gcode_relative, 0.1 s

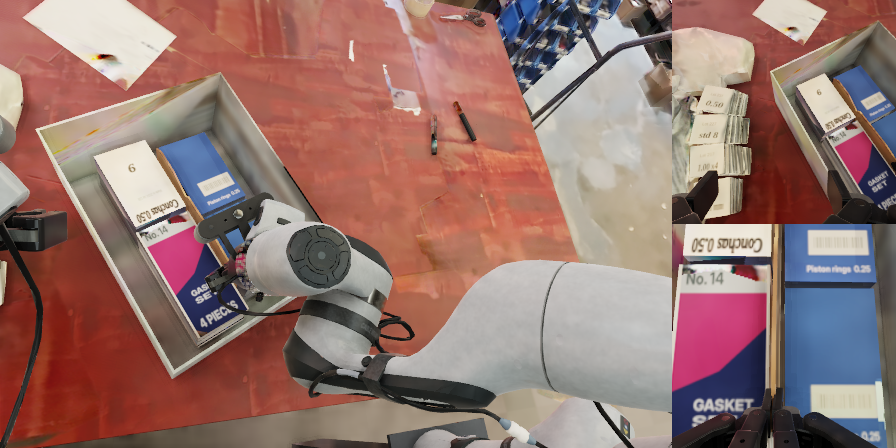R 390 98 132, 28 14 -95, 47 -88 1, 4. L 351 364 418, 51 1 -86, 1 -100 -1, 90. Camera 147 200 884, 37 -35 -86, -13 -93 33

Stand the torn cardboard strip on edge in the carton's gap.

T1 G91 G1 X0.0 Y0.0 Z0.0 A0.0 B0.0 C0.0 S0.3
